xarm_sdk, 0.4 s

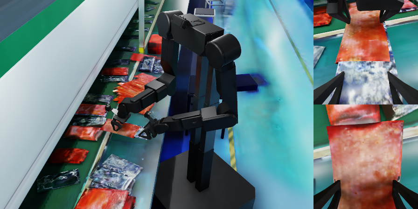R 463 -202 82, 20 -24 -95, -80 -60 -2, 78. L 371 -85 81, 53 -65 -54, -80 -60 -6, 68. Base. Camera 1058 1139 1225, -44 -70 -56, -84 54 0
right.set_servo_cartesian([462.8, -201.8, 81.7, -179.0, -18.3, -53.3])
right.set_gripper_position(660)
left.set_servo_cartesian([371.1, -85.2, 80.6, -174.0, -57.1, -57.9])
left.set_gripper_position(581)
base.move(0.0, 0.0, 0.0)

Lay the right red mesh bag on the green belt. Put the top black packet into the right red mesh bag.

right.set_servo_cartesian([462.8, -200.4, 81.7, -179.0, -18.3, -53.3])
right.set_gripper_position(310)
left.set_servo_cartesian([373.7, -97.2, 80.3, -174.1, -57.2, -58.8])
left.set_gripper_position(716)
